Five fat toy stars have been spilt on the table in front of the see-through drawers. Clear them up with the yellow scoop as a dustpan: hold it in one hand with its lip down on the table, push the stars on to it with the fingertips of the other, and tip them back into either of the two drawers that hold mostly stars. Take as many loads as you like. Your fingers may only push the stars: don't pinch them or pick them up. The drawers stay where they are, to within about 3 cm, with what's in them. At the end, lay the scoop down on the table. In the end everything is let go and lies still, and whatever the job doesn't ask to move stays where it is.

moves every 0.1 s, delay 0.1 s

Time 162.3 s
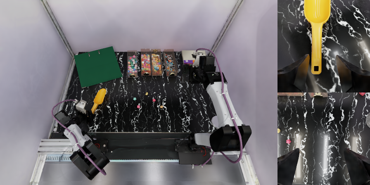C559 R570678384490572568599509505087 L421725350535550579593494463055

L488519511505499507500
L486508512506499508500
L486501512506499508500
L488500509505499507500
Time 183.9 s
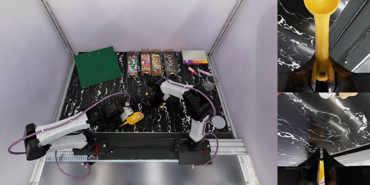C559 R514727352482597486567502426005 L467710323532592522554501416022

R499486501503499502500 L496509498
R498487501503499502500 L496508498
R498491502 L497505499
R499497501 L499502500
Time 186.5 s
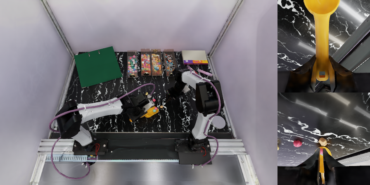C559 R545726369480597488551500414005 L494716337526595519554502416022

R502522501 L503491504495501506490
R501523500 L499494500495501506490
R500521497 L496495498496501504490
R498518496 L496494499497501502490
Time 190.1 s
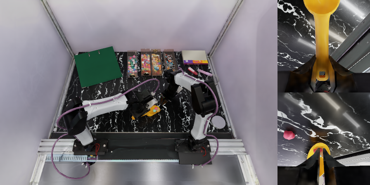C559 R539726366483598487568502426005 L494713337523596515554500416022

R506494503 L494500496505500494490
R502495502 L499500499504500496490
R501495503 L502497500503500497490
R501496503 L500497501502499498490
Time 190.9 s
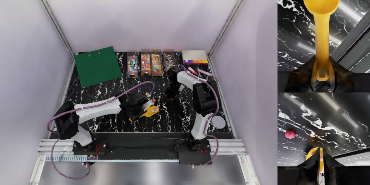C559 R540724366483598487569503428005 L492714336527595517554500416022

L499497500
hold
hold
hold
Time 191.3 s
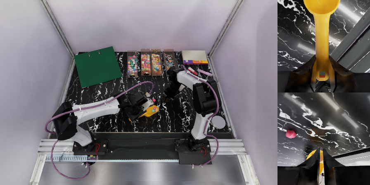C559 R540724366483598487569503428005 L492713336529594518554500416022

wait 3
R497500508499503499500 L495501507
R493500517499506499500 L489502514
R487501532498512499500 L480502527
R483507541496518499500 L473502537
R484517536493518498500 L477501536499503502490
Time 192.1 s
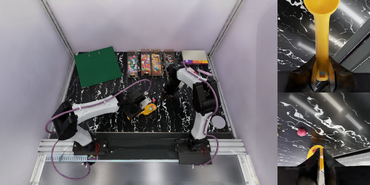C559 R538721373481598491566506425005 L488714341526594520557501418022

R486522529492517498500 L483500530497506503490
R491525514493512498500 L496500517495507505490
R494527505494509499500 L504500509493507507490
R496527499496505499500 L507500503493506506490
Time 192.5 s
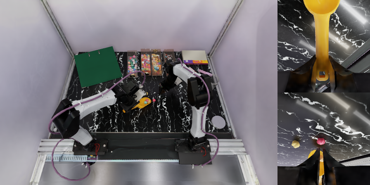C559 R534725382482598490556502417005 L482714351523595520558503419022

R496528498496504499500 L504500500493505506490
R495529495496503499500 L500501497494504505490
R494529493495502499500 L500501497495504503490
R494526492495502499500 L499501497496504502490
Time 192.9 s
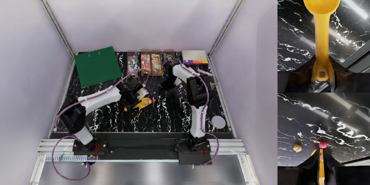C559 R534727383482598490553502415005 L484714352520597517557503418022

R494523492496502499500 L500501498496504502490
R490523489495500499500 L500501498496503502490
R487523487495498499500 L500502498496503502490
R483521485495496499500 L500502498496503501490
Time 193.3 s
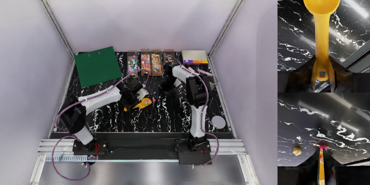C559 R534729383482598490552501415005 L483715352519597516557503418022

R481521484495496499500 L500502498496503501490
R482520483495496499500 L501502498497503501490
R483520483495496499500 L501502497497503501490
R485519484495497499500 L501503497496503501490
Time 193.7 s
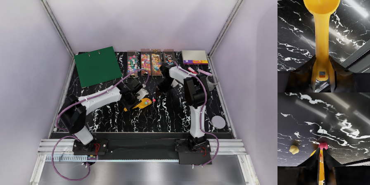C559 R529730381482598489557501418005 L483715352519597516557503418022

R487519485495497499500 L500503498496503501490
R488518485495498499500 L501503498497503501490
R489518486495498499500 L501501498498502501490
R489516486496498499500 L500500498
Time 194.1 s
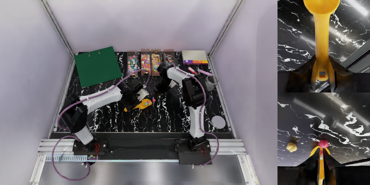C559 R527730379483598489559502420005 L484716352519597514555502416022

R489514486496498499500
R488513485496498499500
R488511486497498499500
R489510486497498499500
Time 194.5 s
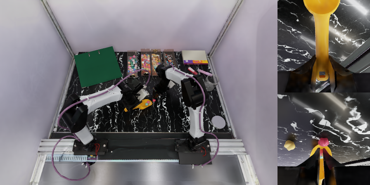C559 R524730378483598488561501421005 L484715352519597513554501416022

R489509487497498500500
R490509487497498500500
R489508487498498500500
R488508487498497500500
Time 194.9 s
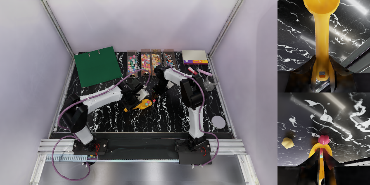C559 R523730376483598488563501423005 L484715352519597513554501416022

R487507486498497500500
R487504488
R488502488499498501500
R492497491 L500497500
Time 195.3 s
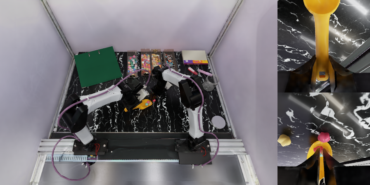C559 R520731375484598487566501425005 L484715352519597513554501416022

R495492494 L500493500
R506485500 L499487499
R514478507 L498482499501500498490
R521478513 L496486498503500495490
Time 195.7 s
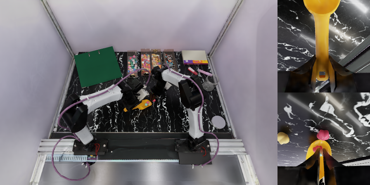C559 R520729374484598486566500425005 L483714351517598512554501416022

R526481518 L493490496505500491490
R521488512 L491494495507500490490
R512494505 L491499496508500489490
R503497499500497500500 L499499503508500490490
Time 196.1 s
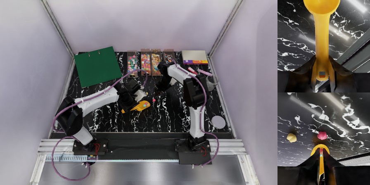C559 R528724380483598488564502423005 L479713348519597512554500416022

R499499498 L505499507507500492490
R497499499 L508498509506500493490
R497499499 L507497508505500494490
R497499499 L506497507505500494490
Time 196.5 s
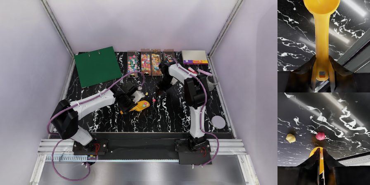C559 R529724380483598487565501424005 L479713347522596514554500416022

R497499499 L505497506504500495490
R497499499 L504497505504500495490
R497499499 L504496505503500496490
R497499499 L503497503502500498490
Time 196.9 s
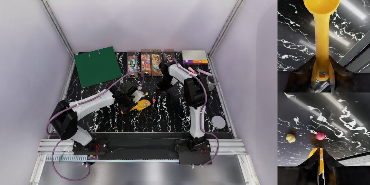C559 R529724379483598487565502424005 L480713348526595517554500416022

R498499500 L501499501
hold
hold
hold
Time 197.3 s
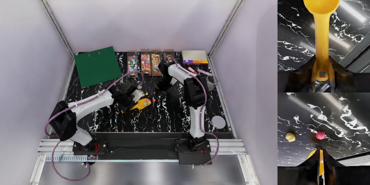C559 R528724379483598487566502425005 L480713349527595518554500416022

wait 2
R504500502499503500500 L501501501
R508501505499507499500 L502501502
R514503508498513499500 L504502504499501501490
R519506511497517499500 L507503506498501502490
R519512510497517499500 L509503507497500505490
R516518508497514499500 L511502508496500506490
R509524502497509499500 L509499507495500507490
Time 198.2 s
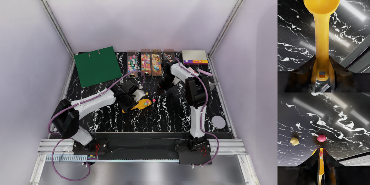C559 R532724382482598488558501418005 L481714350525595516554500416022

R505529498497506499500 L505500504495499509490
R503530496497505499500 L501501501495499508490
R502529496497505499500 L498502499496500507490
R500527495496504499500 L496502497497500506490
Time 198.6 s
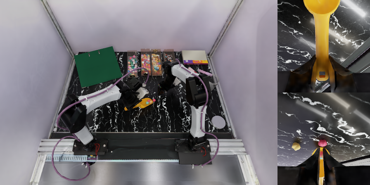C559 R533727383482598490555501417005 L484714353522597513554499416022

R500525495496504499500 L497501497499500504490
R501524494496504499500 L499500499499499504490
R501524492495503499500 L499500499499499503490
R498524489494502499500 L499501499499500503490
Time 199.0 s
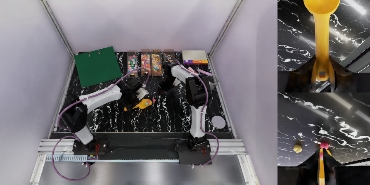C559 R532729383481598491554503416005 L483715352520597512554499416022

R494523488494500498500 L499501499500500503490
R490523485494499498500 L500502500500500503490
R488524483493498498500 L500502500
R488524483493498498500
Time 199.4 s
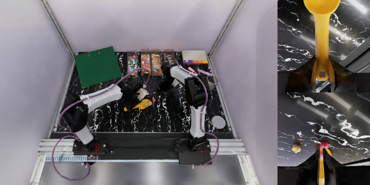C559 R530729382481598491556503417005 L483715352518598512553500415022

R490524484493498498500
R492522485494499498500 L499502500
R493521486494499498500 L499502500
R494519487495500498500 L499502499
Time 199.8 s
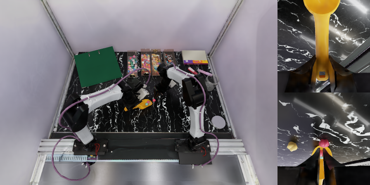C559 R526730379482598489560502420005 L484715352518598512553500415022

R494518488495500498500 L499502499
R495516488496500499500 L499502499
R495513488496500499500 L499503499
R496511489497500499500 L499503499
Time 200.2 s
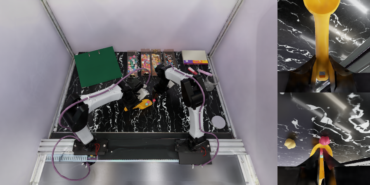C559 R524730378483598489562502422005 L484715352518598512553500415022

R495508488498500499500 L499503499
R495506488498500500500 L499502499
R495504489499500500500 L499502499
R495501491 L499502499
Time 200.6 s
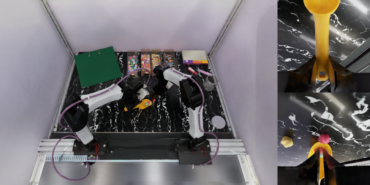C559 R522730376483598487564501424005 L484715352518598512553500416022

R494500492500500501500 L499502499
R494501491 L499502499
R494502491499500500500 L499502499
R495502491499500500500 L499502500
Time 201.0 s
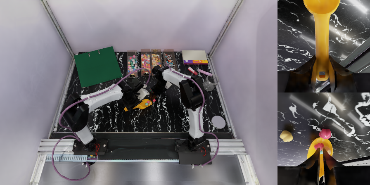C559 R520729375483598489566503425005 L484715352518598512554500416022

R495500491500500501500
R499497494 L499498499
R502495496 L499494499
R512492502 L498488499
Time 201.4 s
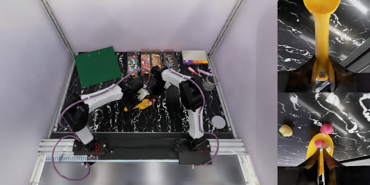C559 R518727374482598490567504426005 L484715352518598512554500416022

R521491507 L497482499500500499490
R529492513 L493483496502500496490
R533492518 L490485494504500493490
R527496514 L488489493506500491490
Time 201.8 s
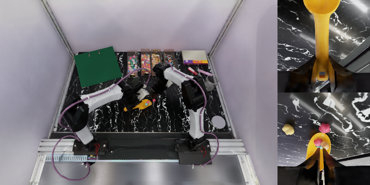C559 R522724376482598490567505426005 L483715351517598511554500416022

R518500506 L491492494507500490490
R509504500 L499491502506500490490
R505505499 L505491507506501491490
R503505500 L508490509505501492490
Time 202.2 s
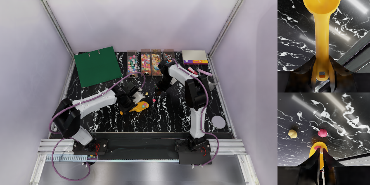C559 R528723379481598491566505425005 L478716347519597513554501416022

R502505500 L508489507504501493490
R502505501 L507489506504501493490
R502505500 L506488506503501494490
R501505500 L506489505503501494490
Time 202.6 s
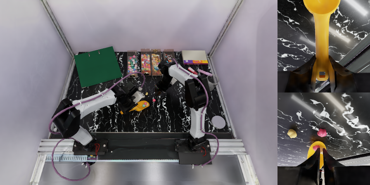C559 R528723379482598491567505426005 L478715348521597515555501416022

R501505500 L504492504502501496490
R501505500 L504495502501502497490
R502505500 L503498501
R501504500 L502499501
